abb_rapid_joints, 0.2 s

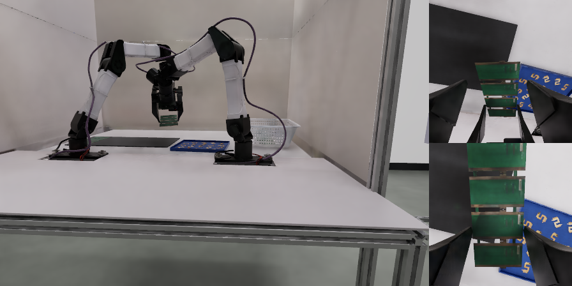R joints 65 98 73 -32 37 39, 245 27 124, 73 15 -67, 24 -97 4, 79. L joints -38 120 125 -79 -15 -47, 357 56 177, 36 5 -93, 20 -98 2, 94. Camera -890 -273 226, 98 8 -18, 8 -100 0
T_ROB_R: MoveAbsJ [65.1,97.5,72.9,-31.9,37.3,38.7], vmax, fine, tool0;
T_ROB_R: g_MoveTo 78.8;
T_ROB_L: MoveAbsJ [-37.6,120.2,124.8,-79.1,-14.8,-47.3], vmax, fine, tool0;
T_ROB_L: g_MoveTo 94.1;

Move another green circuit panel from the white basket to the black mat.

T_ROB_R: MoveAbsJ [65.5,98.6,74.5,-32.0,40.0,39.9], vmax, fine, tool0;
T_ROB_R: g_MoveTo 73.0;
T_ROB_L: MoveAbsJ [-37.5,120.1,125.2,-79.0,-14.5,-47.2], vmax, fine, tool0;
T_ROB_L: g_MoveTo 94.4;
